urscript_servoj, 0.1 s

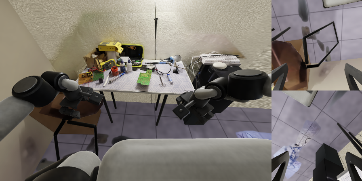R joints -79 81 -95 -140 -15 22 -62, 307 -174 184, 1 0 -100, 87 50 1, 89. L joints 59 83 93 -147 12 17 -100, 331 299 199, 1 1 -100, -98 19 -1, 90. Torso joints 667. Base. Camera 63 64 592, 69 0 -72, -1 -100 0
servoj([-1.3716, 1.4129, -1.6596, -2.4520, -0.2640, 0.3912, -1.0892]) # right
rq_move(2) # right
servoj([1.0327, 1.4510, 1.6225, -2.5639, 0.2042, 0.3030, -1.7368]) # left
rq_move(1) # left
set_torso([0.667])
set_base([0.000, 0.000, 0.0000])

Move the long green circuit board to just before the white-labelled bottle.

rq_move(2) # left
set_base([0.010, 0.003, 0.0000])
